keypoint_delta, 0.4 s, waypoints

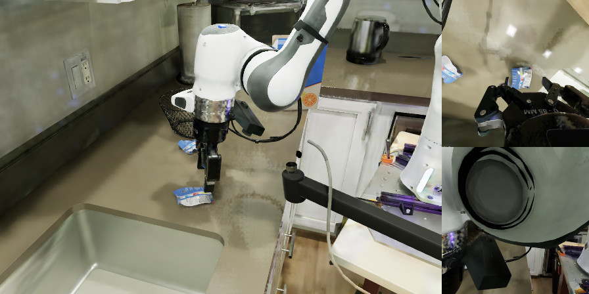R -37 487 662, -11 99 -2, 22 0 -98, 87. Camera 540, 0 52 86, 100 0 0

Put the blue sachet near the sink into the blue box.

R491495505492500501496499493
